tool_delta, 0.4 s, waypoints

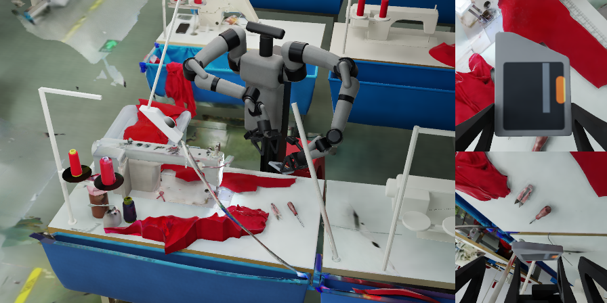R 176 1406 1959, 18 77 -62, 68 36 64, 89. L 250 1441 1882, -62 76 19, 65 36 67, 68. Camera 1600, 0 58 81, 100 0 0

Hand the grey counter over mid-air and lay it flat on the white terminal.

R501502491499499496501 L514495518500500500459
